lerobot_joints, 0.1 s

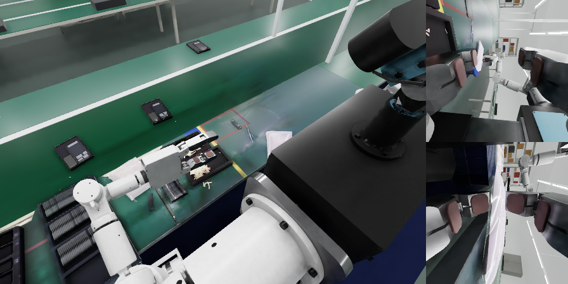R joints 101 -73 125 71 85 -122 -8, 258 -329 13, 11 98 -17, 2 16 99, 11. L joints -98 -92 93 -102 -84 92 -23, 416 -1 166, -5 -100 -8, 0 -8 100, 101. Camera -24 318 832, 52 -38 -76, -59 -81 -1
{"right_j1.pos": 101.2, "right_j2.pos": -73.3, "right_j3.pos": 125.4, "right_j4.pos": 71.0, "right_j5.pos": 85.3, "right_j6.pos": -121.6, "right_j7.pos": -8.1, "right_grip.pos": 11, "left_j1.pos": -98.4, "left_j2.pos": -92.1, "left_j3.pos": 93.1, "left_j4.pos": -101.9, "left_j5.pos": -84.5, "left_j6.pos": 91.9, "left_j7.pos": -22.6, "left_grip.pos": 99}

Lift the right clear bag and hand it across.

{"right_j1.pos": 101.2, "right_j2.pos": -73.3, "right_j3.pos": 125.4, "right_j4.pos": 71.0, "right_j5.pos": 85.3, "right_j6.pos": -121.6, "right_j7.pos": -8.1, "right_grip.pos": 16, "left_j1.pos": -98.8, "left_j2.pos": -91.8, "left_j3.pos": 92.9, "left_j4.pos": -101.8, "left_j5.pos": -84.6, "left_j6.pos": 91.9, "left_j7.pos": -22.7, "left_grip.pos": 99}
